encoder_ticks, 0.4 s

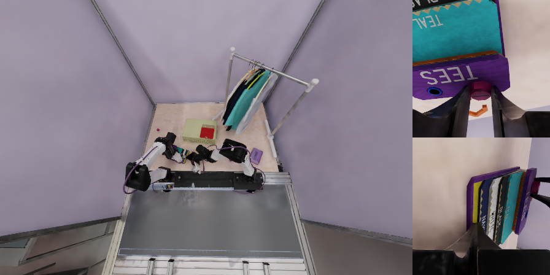R joints 65 121 50 38 -32 -99, 153 170 17, -19 88 -44, 9 47 88, 0. L joints -13 66 39 -63 -4 105, 174 313 62, 1 7 -100, -88 47 2, 24. Camera -164 -15 962, 47 3 -88, 1 -100 -3
2785,3422,2618,2481,1680,924,0,1897,2803,2490,1334,2003,3240,24

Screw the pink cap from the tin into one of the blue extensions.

2788,3416,2622,2453,1689,929,0,1897,2800,2483,1342,1998,3238,42
